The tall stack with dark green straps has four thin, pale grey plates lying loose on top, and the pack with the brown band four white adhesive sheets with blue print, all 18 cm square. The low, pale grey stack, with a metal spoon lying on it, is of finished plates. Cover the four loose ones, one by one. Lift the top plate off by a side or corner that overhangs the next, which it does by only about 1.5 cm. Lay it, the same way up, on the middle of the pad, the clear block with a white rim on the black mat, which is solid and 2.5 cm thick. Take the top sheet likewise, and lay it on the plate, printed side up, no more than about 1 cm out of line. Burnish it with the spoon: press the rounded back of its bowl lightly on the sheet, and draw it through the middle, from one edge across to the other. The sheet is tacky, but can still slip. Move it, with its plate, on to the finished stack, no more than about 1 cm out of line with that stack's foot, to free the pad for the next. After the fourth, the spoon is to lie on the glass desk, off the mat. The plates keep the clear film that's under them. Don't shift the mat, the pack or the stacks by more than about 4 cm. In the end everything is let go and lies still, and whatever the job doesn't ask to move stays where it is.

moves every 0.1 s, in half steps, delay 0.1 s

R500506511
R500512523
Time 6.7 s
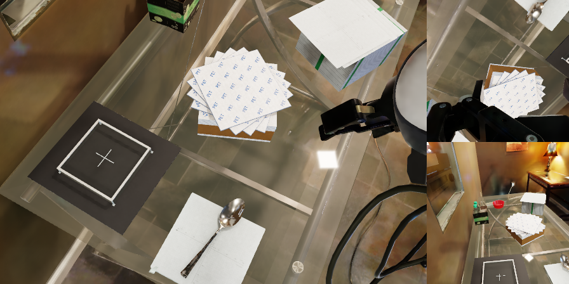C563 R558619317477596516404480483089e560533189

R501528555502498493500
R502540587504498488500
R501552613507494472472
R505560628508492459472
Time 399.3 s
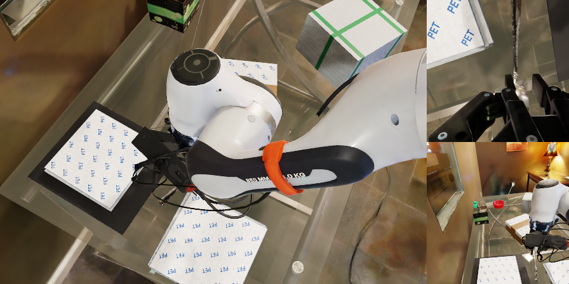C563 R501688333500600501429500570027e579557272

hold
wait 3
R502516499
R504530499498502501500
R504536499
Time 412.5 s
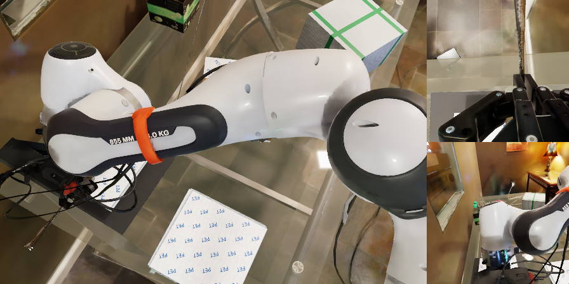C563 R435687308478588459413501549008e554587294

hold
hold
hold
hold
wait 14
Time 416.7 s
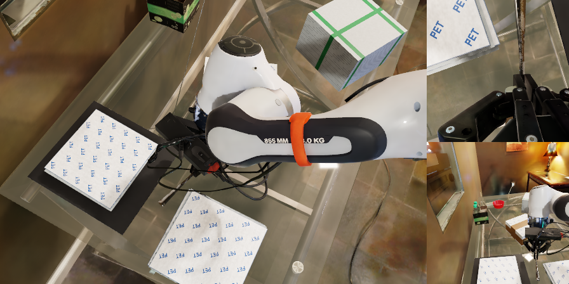C563 R502696331481595476429504571008e592574277

R484504504508494504492
R482500504508494504492
R485500506508494504492
R485500506508494504492
R485500506508494504492
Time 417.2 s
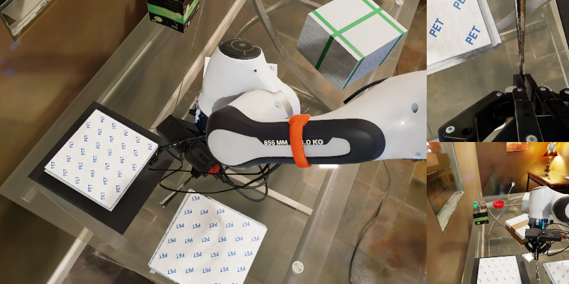C563 R502697331481595476429504570008e592575278

R488500502507494502492
R494500500504496500492
hold
R504500500
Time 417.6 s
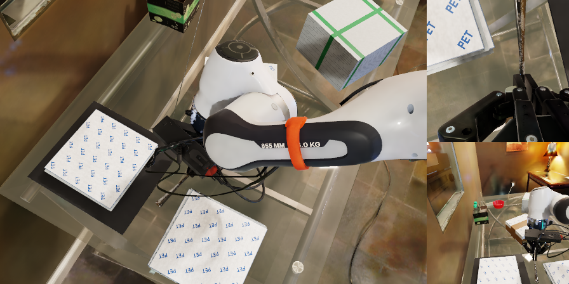C563 R500697331480596478428500569008e591575278

R507500502
R509500501
R509500501
R506500500
R504498500
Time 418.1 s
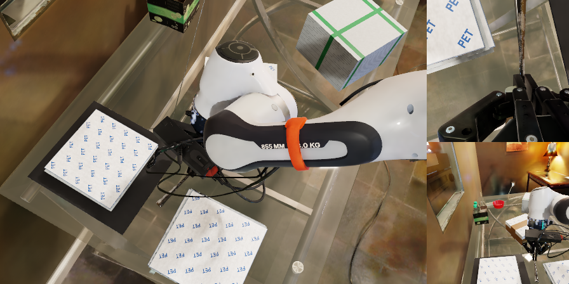C563 R500697331480596479427500569008e591574278

hold
hold
hold
hold
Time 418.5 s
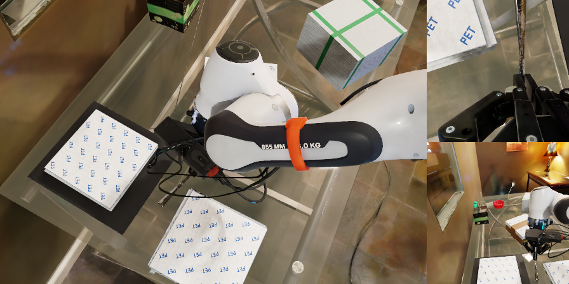C563 R501697331481596479427501569008e591574278

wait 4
R497500499501500502520
R497500499501500502520
R497500499501500502520
R498500501500500500511
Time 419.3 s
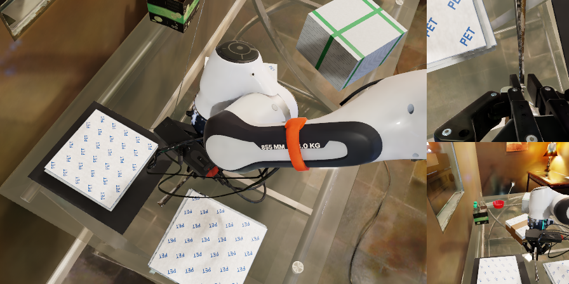C563 R501697331481596479427500569021e591574278

R500500500
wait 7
R497488499
R496474500
R480452497501494497500
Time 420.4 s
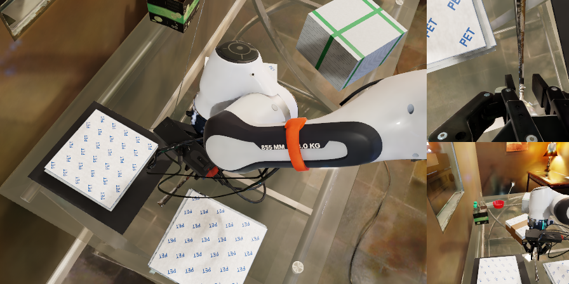C563 R501697331481596479427500569027e591573278

R466434494503486490500
R450432486506472481500
R438436482508460469500
R432448485511450462500
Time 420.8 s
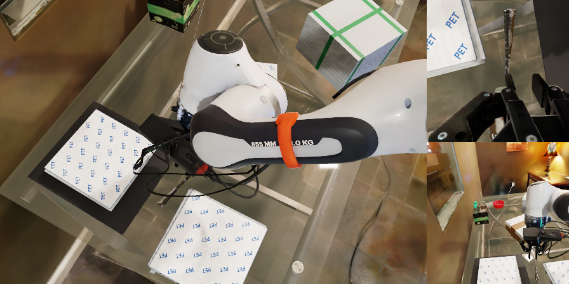C563 R494690330485597481421500562027e587570278

R431458493514446458500
R439464501516444458500
R446468505516442458500
R457474510516442458500
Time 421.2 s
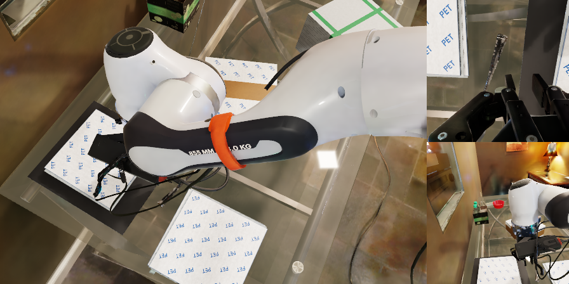C563 R481684326508599487408512538027e570565281

R459480511516442458500
R461482510516442458500
R460482508514442458500
R460482506514442458500
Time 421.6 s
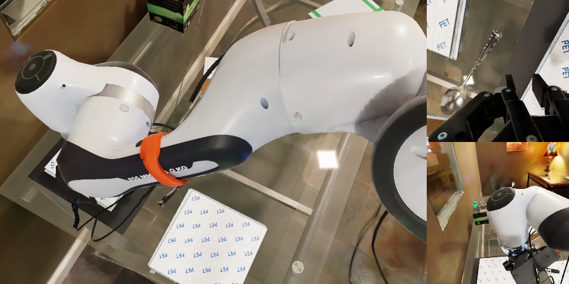C563 R472681325531595505405531507027e551564283

R457482505514442458500
R456484503516444458500
R456484501516444458500
R454488498516444458500
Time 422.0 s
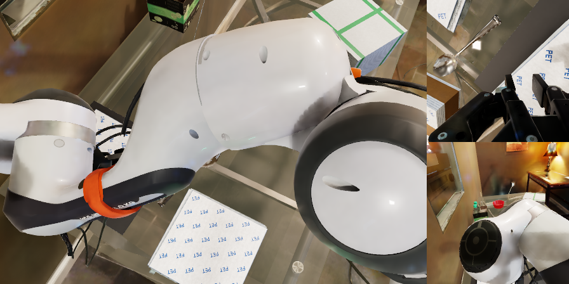C563 R463679323544586525414549483027e536564281

R454490496514444457500
R452494492514444457500
R449498489514444457500
R444506482514444457500
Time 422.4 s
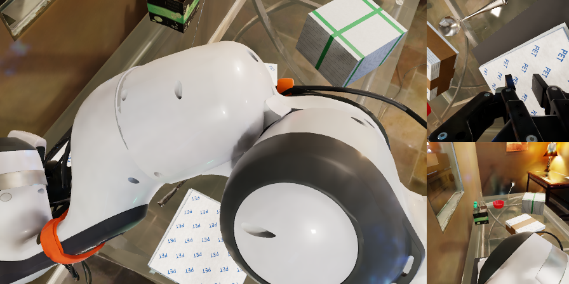C563 R454677321548573548434566465027e523565277

R442514477512446457500
R442524470511452462500
R443530468510456464500
R446536471508466469500
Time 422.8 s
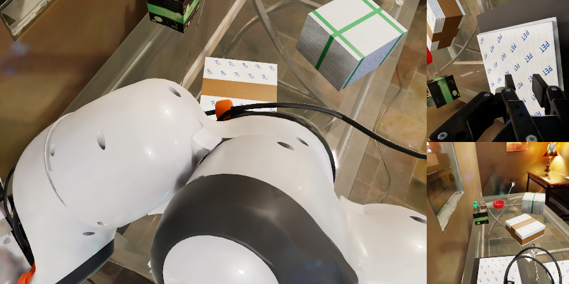C563 R444677316544560567458579456027e513567273

R449540472507472472500
R460544483503484480500
R467550493501494485500
R485546506498500490500
